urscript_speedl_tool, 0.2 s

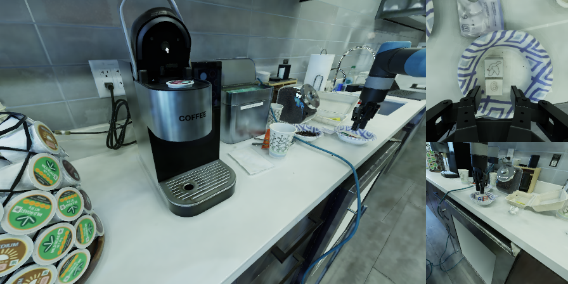R 611 279 657, 0 100 0, 91 0 41, 41. Camera 353, 0 48 88, 100 0 0

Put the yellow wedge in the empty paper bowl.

speedl(in_tool([0.180, 0.135, -0.024, 0.00, 0.00, 0.00]), a=5)
rq_move(131)
